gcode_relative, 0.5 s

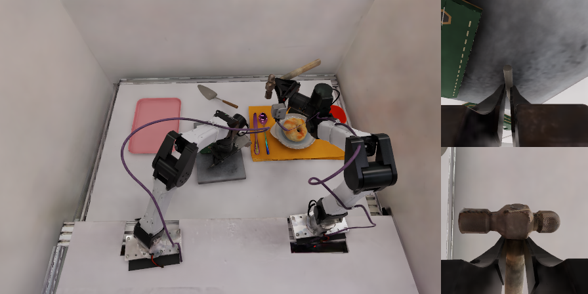R 473 -206 276, 69 73 -6, 8 0 100, 20. L 293 41 39, -1 4 -100, -89 -45 -1, 8. Camera -148 63 954, 49 -4 -87, -11 -99 -2

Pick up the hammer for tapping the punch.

T1 G91 G1 X0.0 Y0.0 Z0.0 A0.0 B0.0 C0.0 S0.0
T2 G91 G1 X0.6 Y0.0 Z-0.5 A-0.1 B-0.2 C0.3 S0.0
